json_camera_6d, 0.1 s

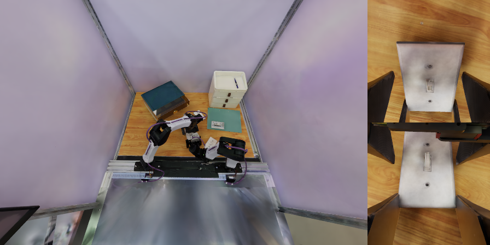R 66 144 990, -25 -62 74, 96 -24 12, 69. L 47 87 1020, -9 24 97, 97 -21 14, 85. Camera 954, 0 -50 -86
{"right": {"position": [0.066, 0.144, 0.990], "rotation": [-0.107, -0.743, -0.661, 0.963, -0.244, 0.118], "gripper": 0.069}, "left": {"position": [0.047, 0.087, 1.020], "rotation": [-0.233, -0.949, 0.211, 0.968, -0.207, 0.139], "gripper": 0.085}}

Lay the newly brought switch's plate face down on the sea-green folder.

{"right": {"position": [0.066, 0.144, 0.989], "rotation": [-0.106, -0.742, -0.662, 0.963, -0.244, 0.119], "gripper": 0.056}, "left": {"position": [0.048, 0.089, 1.023], "rotation": [-0.232, -0.948, 0.218, 0.969, -0.207, 0.133], "gripper": 0.085}}
